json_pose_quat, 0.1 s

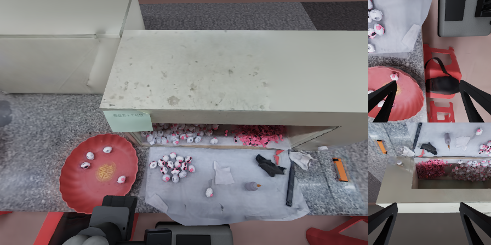R 277 -251 345, 57 1 -82, 0 100 1, 88. L 296 175 148, -1 -1 -100, -100 2 1, 89. Camera 371 44 538, 43 2 -90, 2 -100 -1
{"right": {"position": [0.277, -0.251, 0.345], "rotation": [0.301, 0.000, 0.953, 0.005], "gripper": 0.088}, "left": {"position": [0.296, 0.175, 0.148], "rotation": [0.009, 0.702, -0.712, 0.001], "gripper": 0.089}}

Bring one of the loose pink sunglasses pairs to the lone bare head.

{"right": {"position": [0.281, -0.250, 0.341], "rotation": [0.309, 0.004, 0.951, 0.028], "gripper": 0.084}, "left": {"position": [0.298, 0.170, 0.145], "rotation": [0.005, 0.712, -0.702, 0.018], "gripper": 0.084}}
